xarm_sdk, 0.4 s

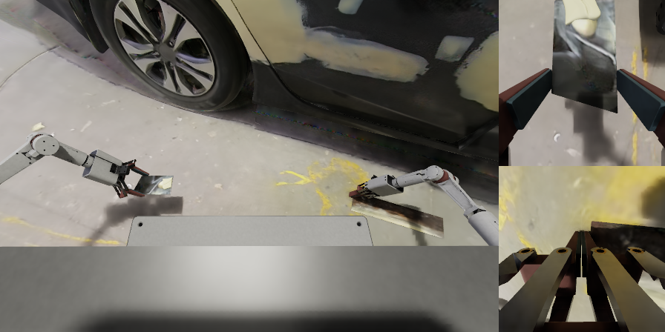R 488 -439 17, 14 41 -90, -26 -86 -44, 1. L 456 371 191, 1 -50 -87, -100 0 -1, 71. Base. Camera 115 1 958, 48 0 -88, 0 -100 0
right.set_servo_cartesian([488.2, -438.5, 17.4, -154.2, -0.7, -16.8])
right.set_gripper_position(10)
left.set_servo_cartesian([456.1, 370.9, 191.2, -179.4, -29.9, -90.1])
left.set_gripper_position(769)
base.move(0.0, 0.0, 0.0)

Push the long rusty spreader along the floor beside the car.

right.set_servo_cartesian([486.7, -456.1, 17.4, -154.1, -0.7, -17.3])
right.set_gripper_position(26)
left.set_servo_cartesian([456.0, 371.0, 191.2, -179.4, -29.9, -90.1])
left.set_gripper_position(326)
